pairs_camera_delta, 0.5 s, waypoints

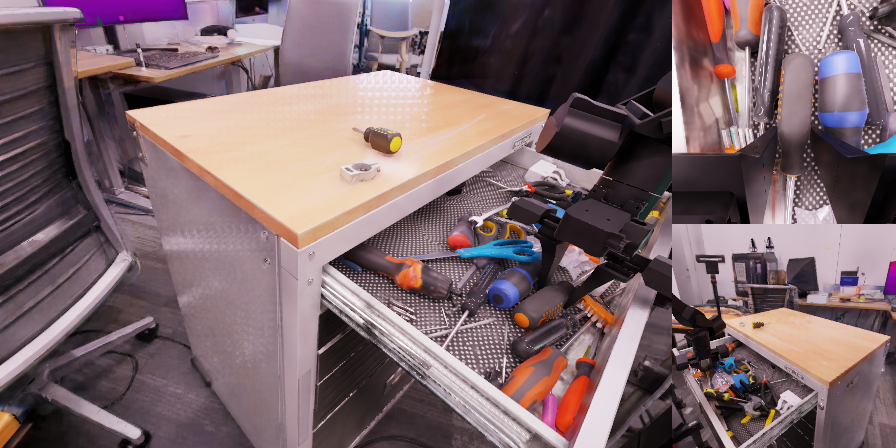R 275 86 432, -32 88 35, -60 -47 64, 25. Camera 200, 6 -82 -57

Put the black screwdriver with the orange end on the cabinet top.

position x=-11 y=-7 z=-14 rotation rx=-3.5 ry=-2.9 rz=+3.9 grip=-25
